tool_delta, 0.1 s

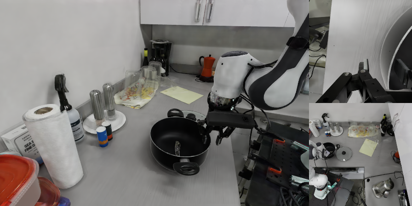R 235 414 453, -1 100 -1, -99 0 14, 45. Camera 501, 1 47 88, 100 -2 0

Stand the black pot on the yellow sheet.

R496506506501499502499
